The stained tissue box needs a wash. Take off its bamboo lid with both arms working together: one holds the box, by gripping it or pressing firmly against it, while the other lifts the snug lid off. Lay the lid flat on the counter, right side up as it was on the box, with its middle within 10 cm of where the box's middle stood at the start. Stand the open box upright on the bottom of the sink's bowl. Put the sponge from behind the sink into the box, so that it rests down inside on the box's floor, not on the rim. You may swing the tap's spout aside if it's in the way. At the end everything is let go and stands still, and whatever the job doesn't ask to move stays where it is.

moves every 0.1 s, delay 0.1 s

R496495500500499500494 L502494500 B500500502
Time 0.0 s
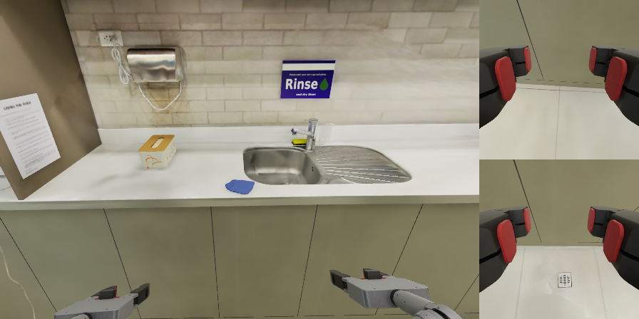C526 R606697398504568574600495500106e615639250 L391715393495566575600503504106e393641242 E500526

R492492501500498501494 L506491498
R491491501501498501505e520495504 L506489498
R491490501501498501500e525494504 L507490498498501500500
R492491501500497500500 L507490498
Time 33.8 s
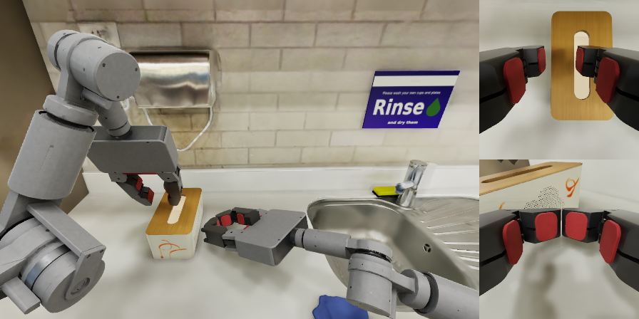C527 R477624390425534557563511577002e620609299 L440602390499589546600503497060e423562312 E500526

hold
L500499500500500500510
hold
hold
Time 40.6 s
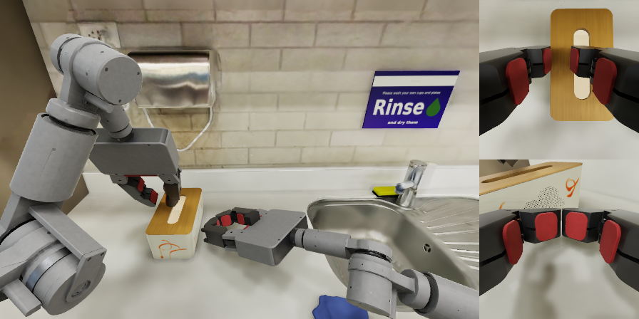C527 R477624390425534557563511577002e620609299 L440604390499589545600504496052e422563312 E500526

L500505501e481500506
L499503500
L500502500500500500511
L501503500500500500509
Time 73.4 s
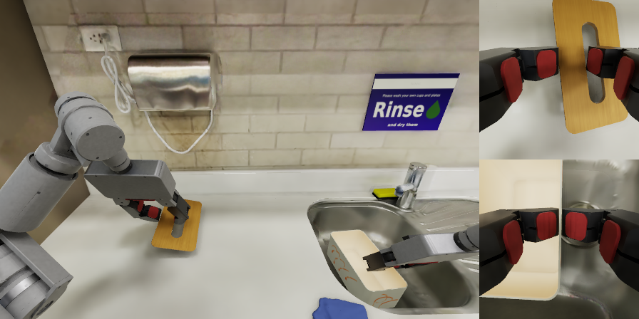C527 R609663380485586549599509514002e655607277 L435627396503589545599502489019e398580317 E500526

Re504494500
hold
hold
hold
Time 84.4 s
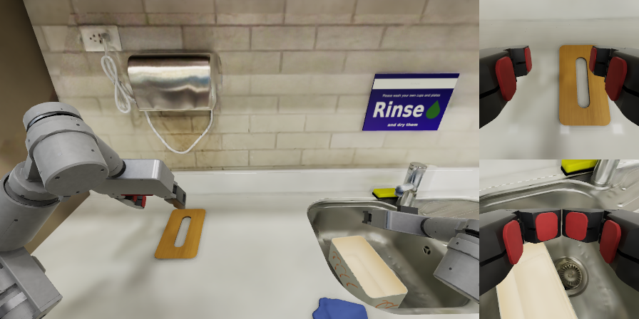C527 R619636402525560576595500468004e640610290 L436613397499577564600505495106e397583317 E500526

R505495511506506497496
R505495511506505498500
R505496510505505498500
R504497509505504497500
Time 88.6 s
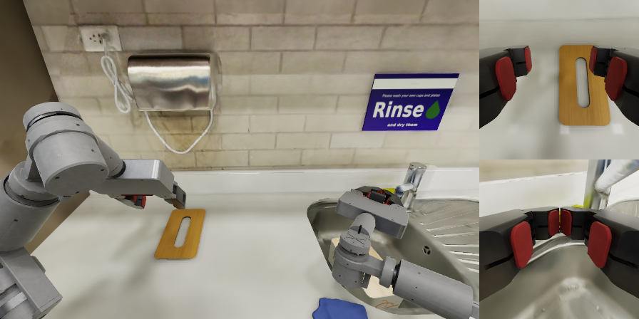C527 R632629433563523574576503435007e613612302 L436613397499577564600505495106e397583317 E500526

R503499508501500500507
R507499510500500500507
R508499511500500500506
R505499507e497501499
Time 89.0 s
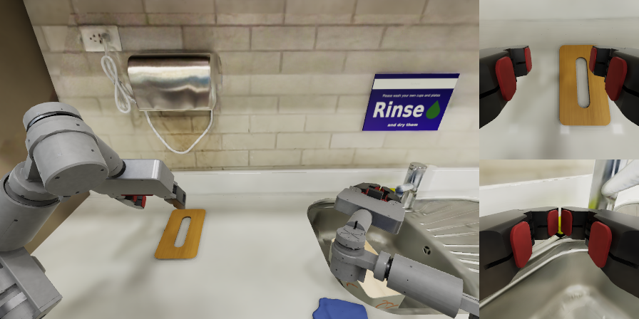C527 R633628437563521574576503435010e611610304 L436613397499577564600505495106e397583317 E500526

R505500507
R508500510
R509500511500500500506
R505500506500500500507
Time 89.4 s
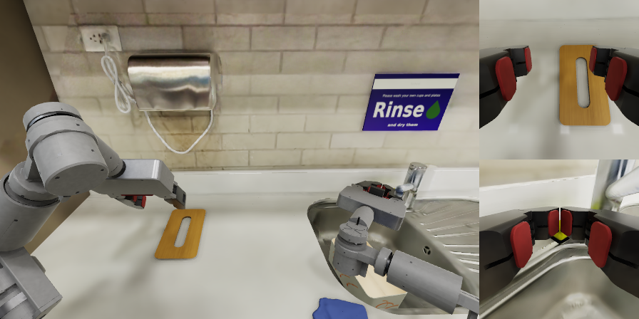C527 R637629441563521574576503435006e611610304 L436613397499577564600505495106e397583317 E500526

R505500506500500500505
R507500509
R508500511
R505500506
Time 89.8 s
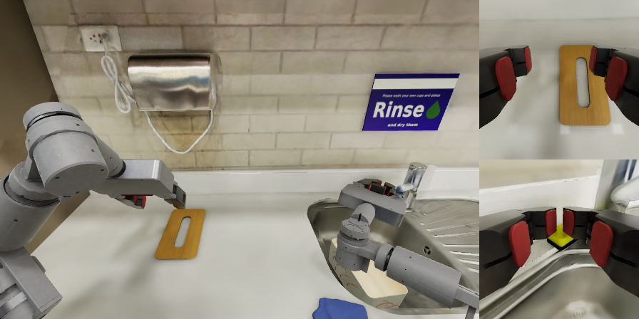C527 R640629444564521574576503435013e610609305 L436613397499577564600505495106e397583317 E500526

R501503502500500500506
R500506500500500500507e496507496
R499507500500500500505e495507496
R499508500
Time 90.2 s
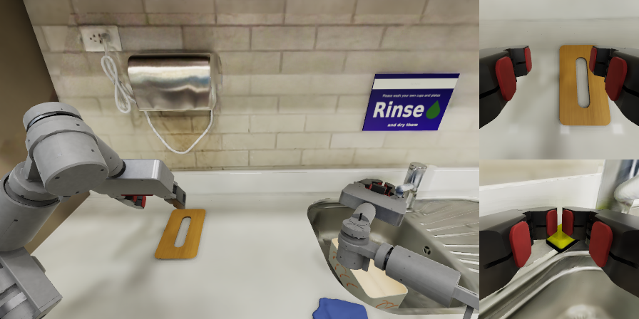C527 R641630446564521574575503434011e609609305 L436613397499577564600505495106e397583317 E500526

R494504500
R489501500
R487500500500500500507
R486500500500500500506
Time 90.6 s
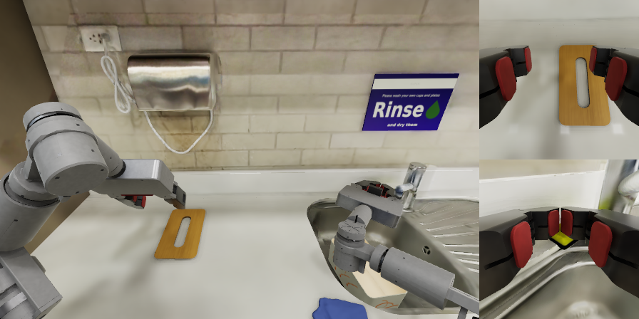C527 R638631446564521574575503434005e606610305 L436613397499577564600505495106e397583317 E500526

R486500500
R486500500
R487500500
R487500500
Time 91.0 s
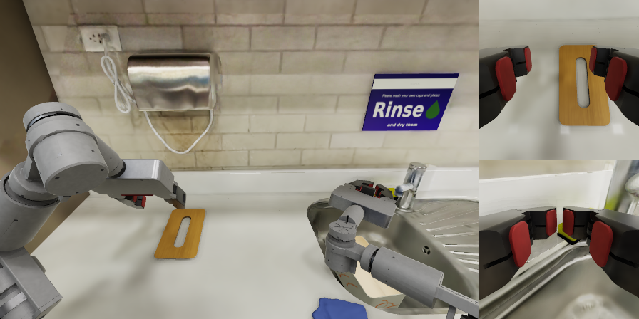C527 R632631446564521574576503435013e602609306 L436613397499577564600505495106e397583317 E500526

R486500500500500500507
R486500500500500500507
R486500500
R487500500e488502499
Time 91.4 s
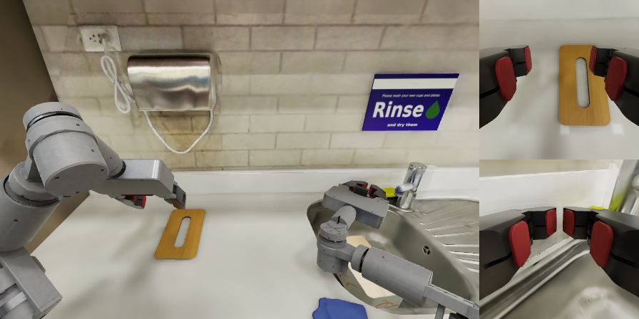C527 R626632445564521574576503435014e597609306 L436613397499577564600505495106e397583317 E500526

R492496500500499501506e494502498
R497492500500499500507
R499491500500500500507
R501491499
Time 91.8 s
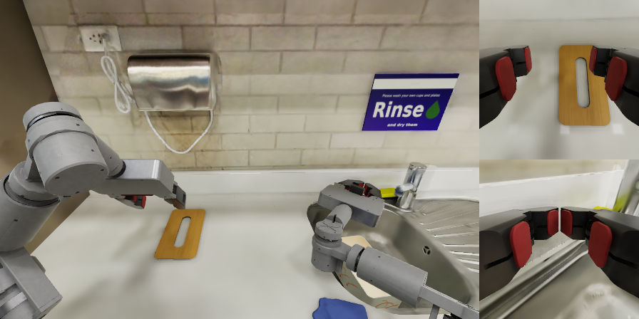C527 R622630445563521575576503435009e595609306 L436613397499577564600505495106e397583317 E500526

R495495496
R490499494
R488499493
R488499492500500500506
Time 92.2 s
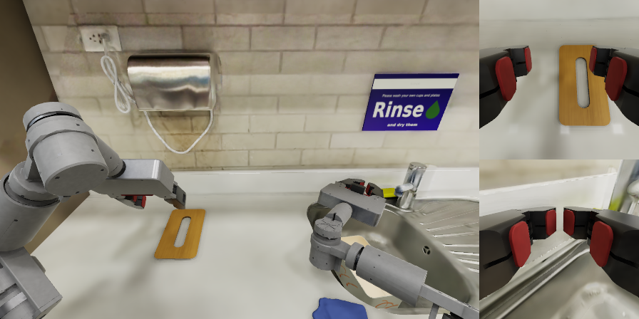C527 R621628443563522574575504434012e594609306 L436613397499577564600505495106e397583317 E500526

R489499493500500500507
R491500495500500500507
R498501494499501500522
R503502492498502501521
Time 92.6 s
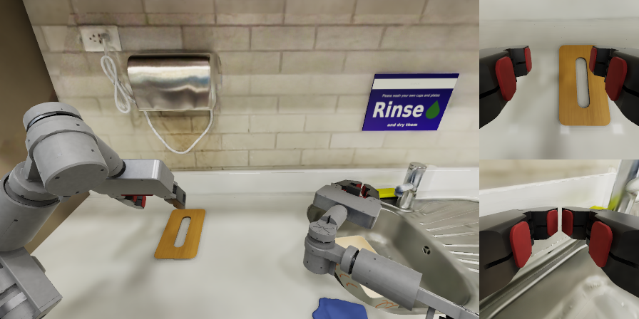C527 R617628441563522574575503434019e593609306 L436613397499577564600505495106e397583317 E500526

R502502494
R502502495499501501530
R503502494498501501531
R503502494
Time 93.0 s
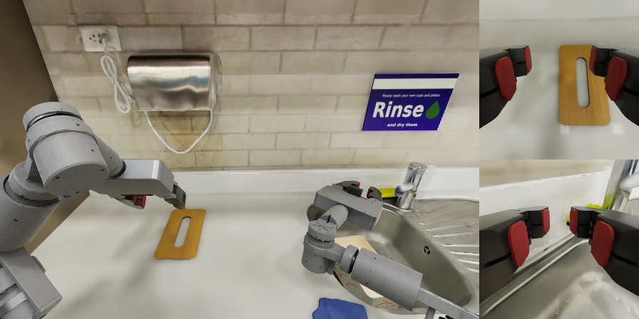C527 R618629438564524573574503433048e593610305 L436613397499577564600505495106e397583317 E500526

R502502495499501500525
R502502495499502501517
R502502495
R502501496499501500507
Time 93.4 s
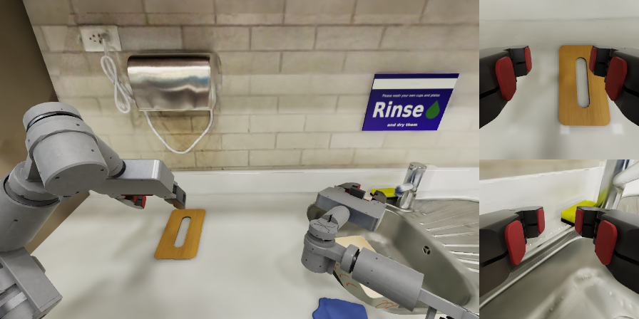C527 R619630436566526571573503432067e593610305 L436613397499577564600505495106e397583317 E500526

R502501496498501500520
R501502496498501501519
R501501497499501501505
R502501497
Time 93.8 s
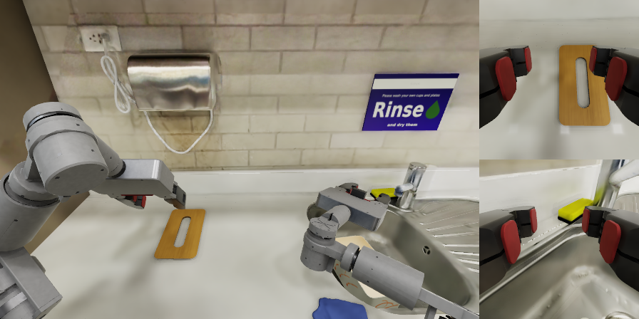C527 R620631434567528569572502430090e593610306 L436613397499577564600505495106e397583317 E500526

R502501496
R501500497499501500500
R502501497499501500526
R502501497499501500521
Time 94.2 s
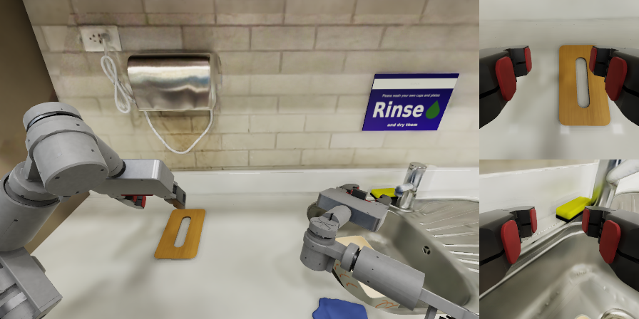C527 R621631433567529568571501430097e593610305 L436613397499577564600505495106e397583317 E500526

R501501497499501501505
R502501497
R501501497
R502501497499501500500
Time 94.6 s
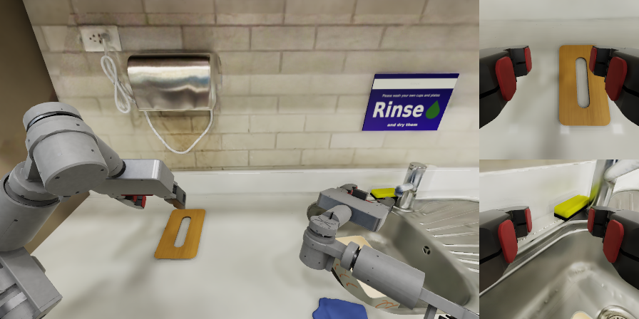C527 R621632432567530568571501429106e593609306 L436613397499577564600505495106e397583317 E500526

R501500498
hold
hold
hold
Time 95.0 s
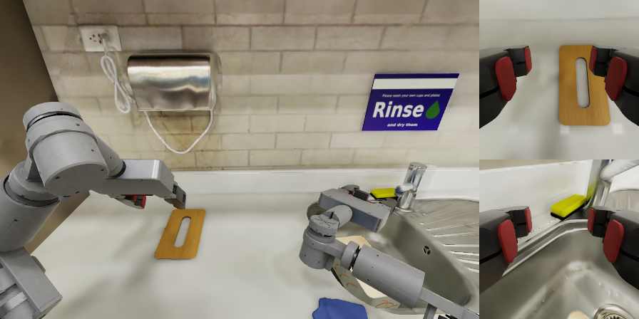C527 R622632431568531566570501428106e593609306 L436613397499577564600505495106e397583317 E500526

hold
R503499503501498499479
R507498505501497499479
R508497505501497499482
R509496505502497498484
R508497506502497498491
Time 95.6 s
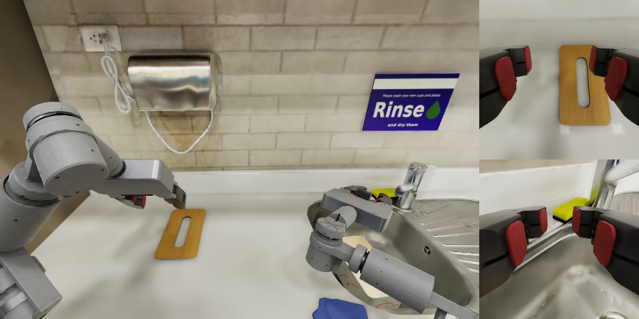C527 R624631433566529570573501431060e597611305 L436613397499577564600505495106e397583317 E500526

R509498506502497498477
R508497506502497498482
R509497505501497499486
R509497506501497499489
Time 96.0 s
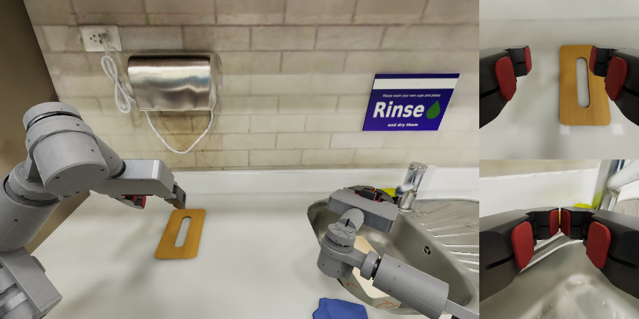C527 R627630435563525574576501435014e604614303 L436613397499577564600505495106e397583317 E500526

R510498507502497498489
R510498508
R511499508
R509500507
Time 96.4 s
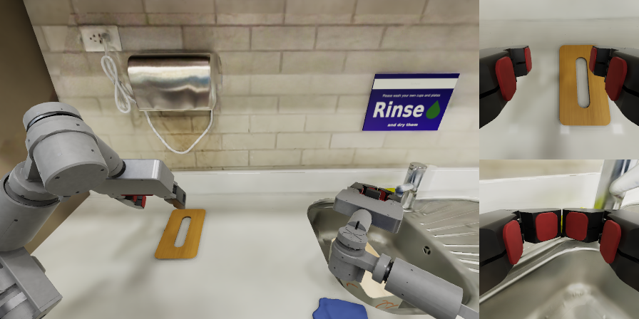C527 R631630438561523576578500438002e609614301 L436613397499577564600505495106e397583317 E500526

R508500507
R508499507
R508499506
R507500506
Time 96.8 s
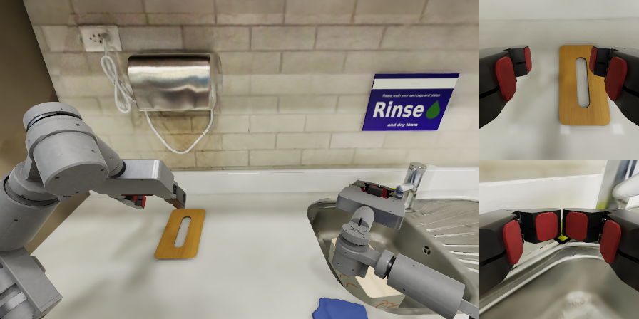C527 R634629442561522576578500438002e610613302 L436613397499577564600505495106e397583317 E500526

R504500504e496501500
R503500503e496501500
R505499504
R505500504
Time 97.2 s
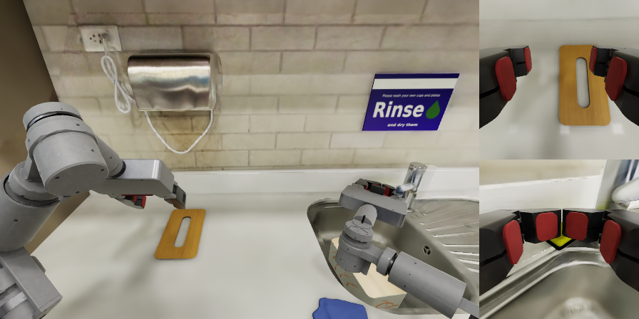C527 R637629443561522576578500437002e610613302 L436613397499577564600505495106e397583317 E500526

R504500503
R503499503
R504499503
R503500503
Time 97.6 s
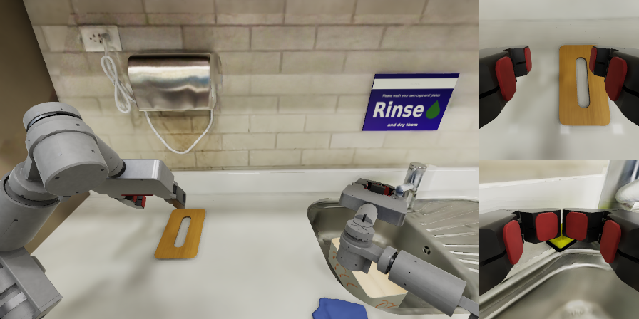C527 R638629445561522576578500438002e610613303 L436613397499577564600505495106e397583317 E500526

R503500502
R502501501
R500503501
R500504500
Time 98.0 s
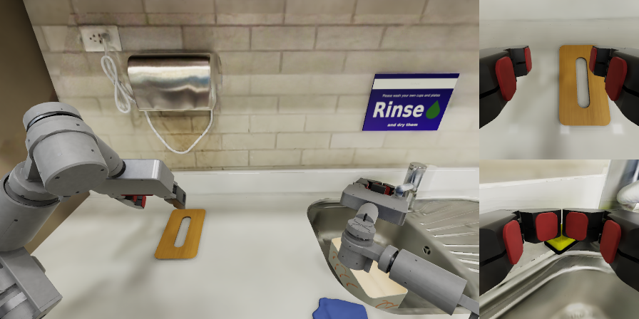C527 R639630446561522576578500438002e610612303 L436613397499577564600505495106e397583317 E500526

R500503500
hold
R500502500
R500504500e494503498
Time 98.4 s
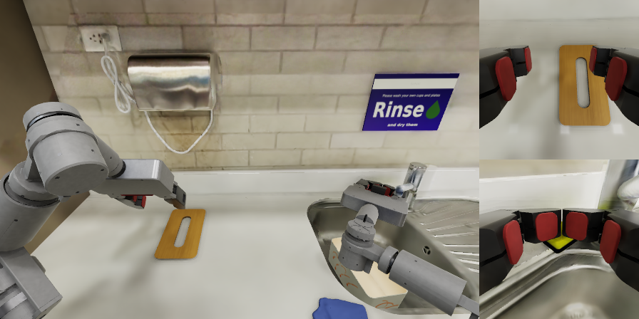C527 R640631446561523576578501437002e610613303 L436613397499577564600505495106e397583317 E500526

R500504500e494503498
R499503500
hold
hold
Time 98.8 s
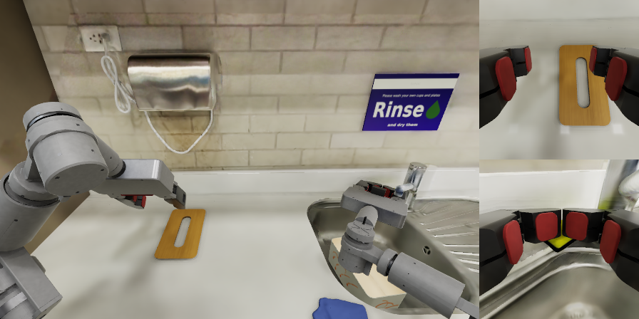C527 R640632446561522576578500437002e609614302 L436613397499577564600505495106e397583317 E500526

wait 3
R497500500
R494500500
R494500501
R495500501
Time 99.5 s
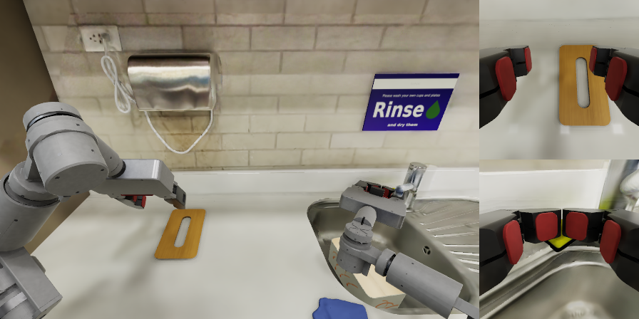C527 R639632445561522576578500437002e608614302 L436613397499577564600505495106e397583317 E500526

R495500500
R495500500
R496499500
R497499500500501500500
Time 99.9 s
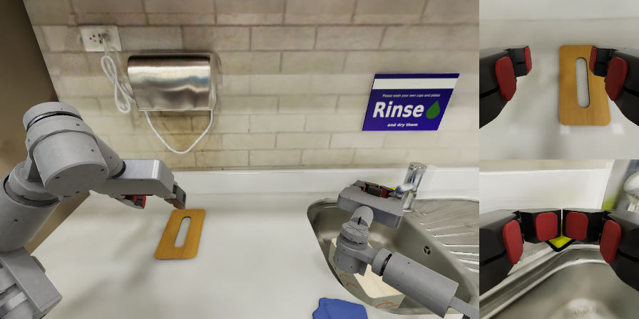C527 R637632446561522576578500437002e606614302 L436613397499577564600505495106e397583317 E500526

R496500500
R496500501
R496500501
R497499500
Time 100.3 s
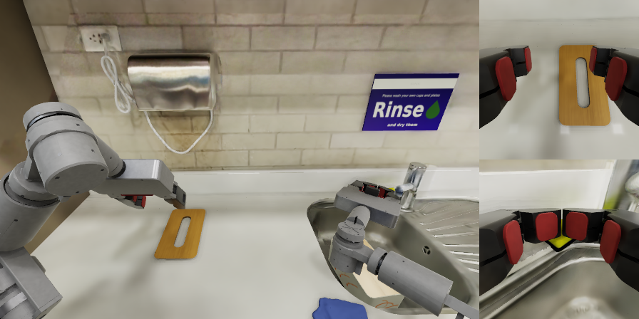C527 R635632446562522575577500437002e604613303 L436613397499577564600505495106e397583317 E500526

R496499500
R496500500
R496500500
R496499500
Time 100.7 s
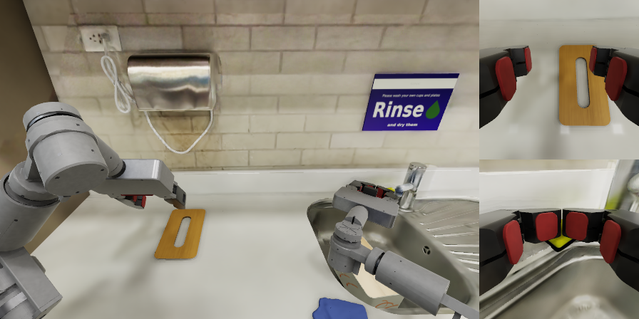C527 R634632446562522575577500437002e603613303 L436613397499577564600505495106e397583317 E500526

R497500500
hold
hold
hold
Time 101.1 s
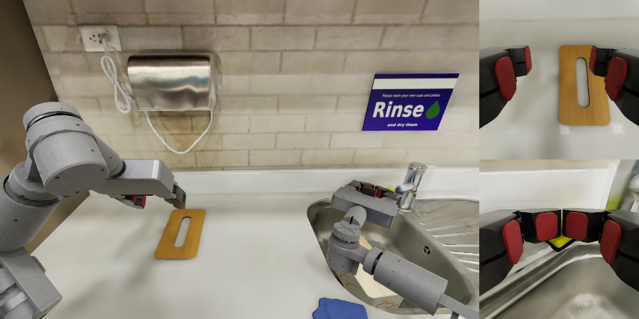C527 R633632446562522575577500437002e602613304 L436613397499577564600505495106e397583317 E500526

hold
R496499500
R491499500
R490500501
R490500501499500501500
R490499500
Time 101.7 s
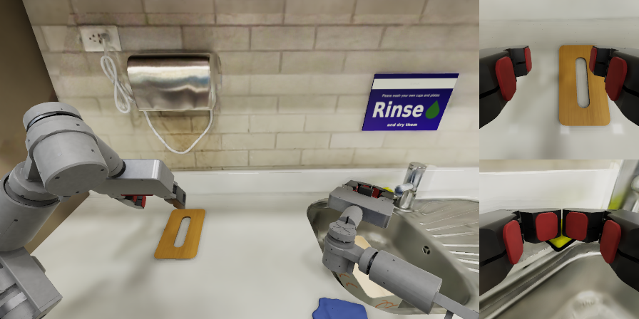C527 R630632446562522575577500436002e600612304 L436613397499577564600505495106e397583317 E500526

R489499500
R494496500
R499492500
R501492499
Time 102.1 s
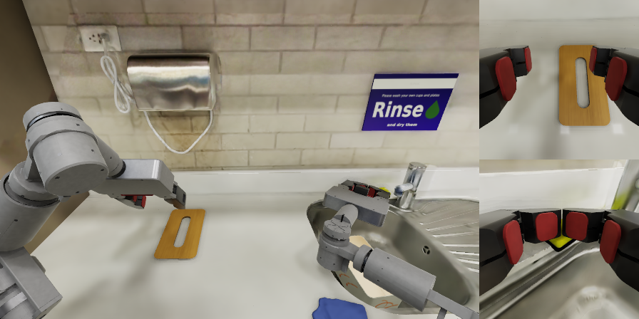C527 R626632446561523575577500437002e598611305 L436613397499577564600505495106e397583317 E500526

R500491499
R495494496
R490497494
R489498493
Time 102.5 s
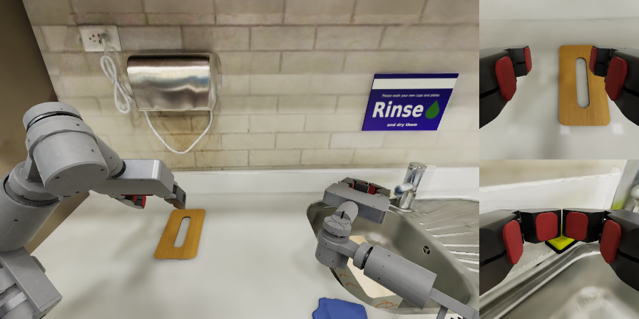C527 R625629445562523575577501437002e598611305 L436613397499577564600505495106e397583317 E500526

R489499493
R489499493
R491498494
R496500494500501501521
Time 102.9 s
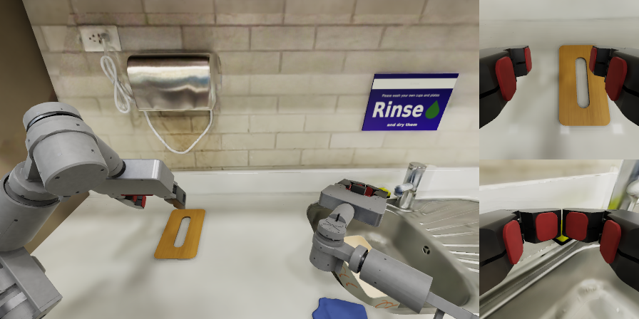C527 R620629442562524575577501437002e596612304 L436613397499577564600505495106e397583317 E500526

R500502493499502501521
R500502495499501500519
R500501495499501501517
R501501495499502501527
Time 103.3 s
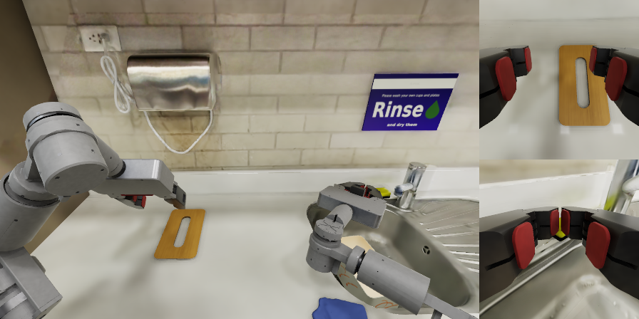C527 R620629439563525574576501435029e595612304 L436613397499577564600505495106e397583317 E500526

R501503495499502501500
R500501495499501501528
R501501495499501501525
R501501496499502501500
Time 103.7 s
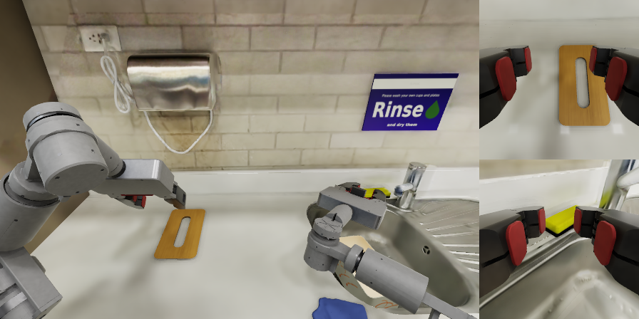C527 R620630437564527572575501434063e594611304 L436613397499577564600505495106e397583317 E500526

R501501496499502500506
R500501497499501500519
R501501497499501501524
R501501497499501501505
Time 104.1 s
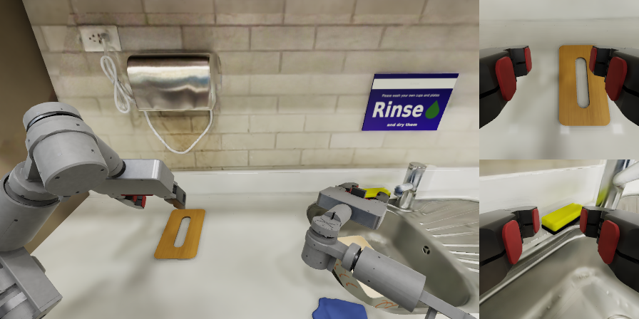C527 R620631435565529570573501432084e592611305 L436613397499577564600505495106e397583317 E500526

R500501496
R500501496
R501500497499501501522
R501501497499501501525
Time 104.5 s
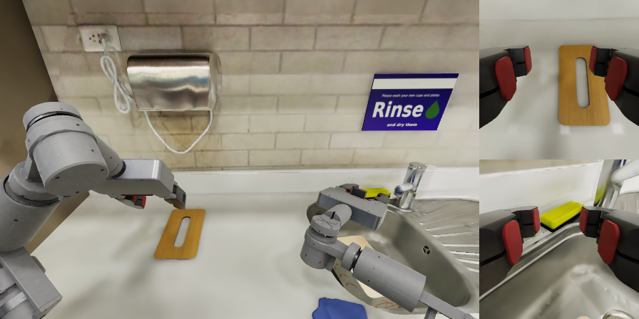C527 R620631434565530569573501431091e592611305 L436613397499577564600505495106e397583317 E500526

R501501496499501500505
R501501496499501500500
R501500497
hold
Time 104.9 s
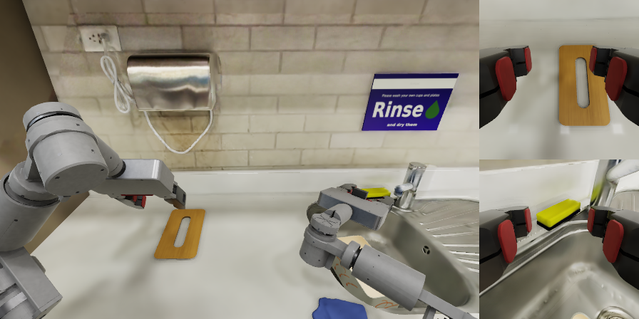C527 R621632432566531568571500430106e592611305 L436613397499577564600505495106e397583317 E500526

hold
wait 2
R504502504
R507503509500501500500
R505502506
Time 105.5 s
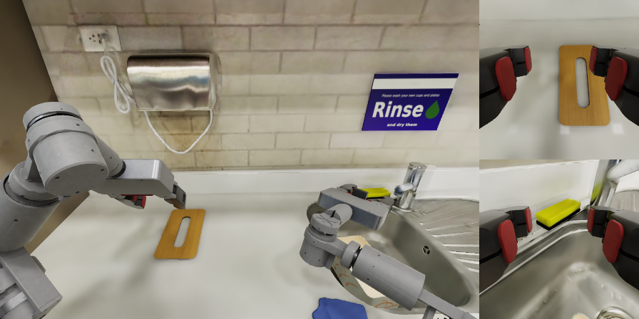C527 R622633433567532568571500430106e592610305 L436613397499577564600505495106e397583317 E500526

R506501506
R507503509
R504502506
R506500501
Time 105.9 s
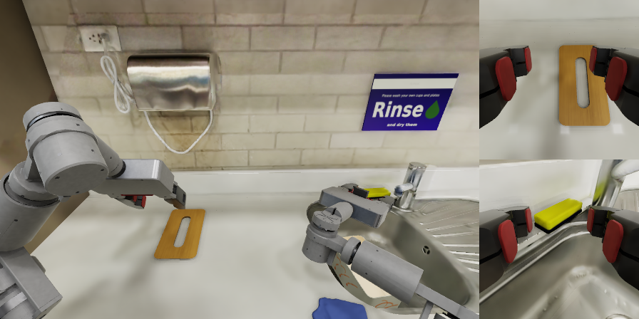C527 R624634436567532567571500429106e591609306 L436613397499577564600505495106e397583317 E500526

R510499500
R509499496
R506500492
R505500491
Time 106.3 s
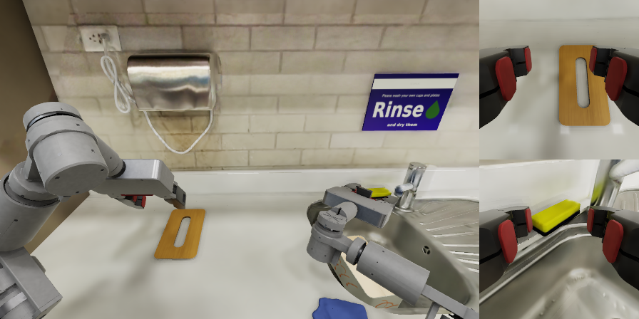C527 R627634436567532568571500430106e594610305 L436613397499577564600505495106e397583317 E500526

R505500491
R505500491
R505500491
R503500495
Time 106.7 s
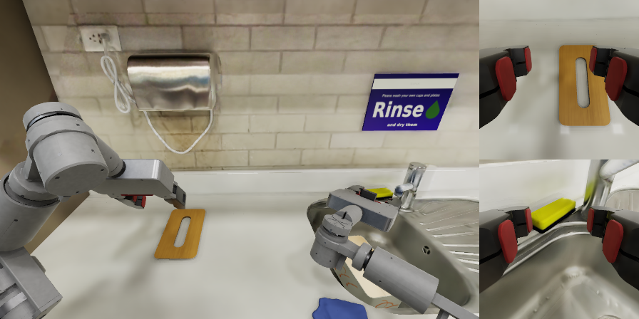C527 R629634432567532568571500430106e597613304 L436613397499577564600505495106e397583317 E500526

R498499499
R495499502
R495499502
R494498502
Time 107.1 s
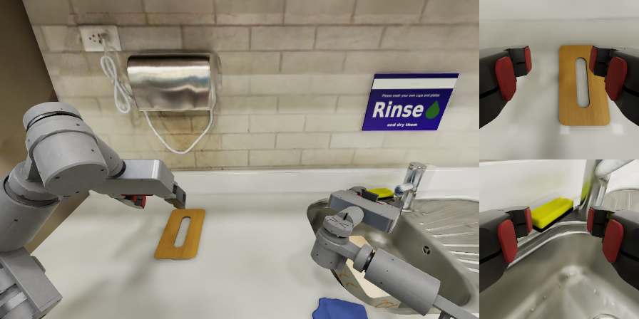C527 R629634431567532567571500429106e597613303 L436613397499577564600505495106e397583317 E500526

R494498502
R495499502
R495499502
R496499501
